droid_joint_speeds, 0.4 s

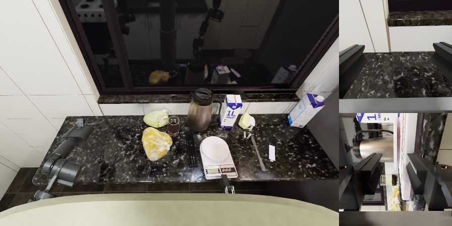R joints -110 81 53 -48 36 -71 70, 388 -250 34, 100 6 0, 0 0 -100, 32. L joints -80 -94 104 -106 31 34 -26, 652 402 161, 92 3 -40, 3 -100 0, 78. Torso joints 256. Base. Camera 118 -2 806, 67 0 -75, 0 -100 0

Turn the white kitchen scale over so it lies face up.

[0.03, 0.00, 0.01, 0.00, 0.00, 0.02, 0.00, 0.59, 0.00, 0.00, 0.00, 0.00, 0.00, 0.00, 0.00, 0.00, 0.000, 0.000, 0.000, 0.000]
